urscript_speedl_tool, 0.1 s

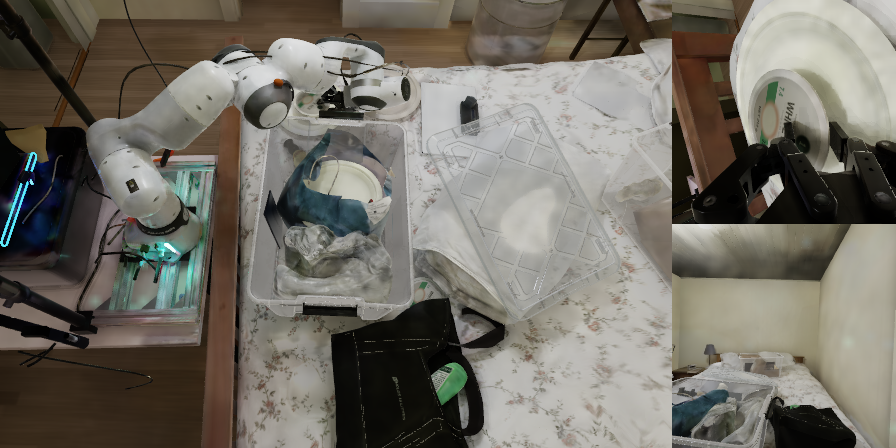R -48 1144 1025, -72 60 34, 55 80 -25, 38. Camera 1196, 0 89 45, 100 0 0

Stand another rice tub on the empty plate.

speedl(in_tool([-0.001, -0.007, -0.019, 0.00, 0.00, 0.00]), a=5)
rq_move(117)
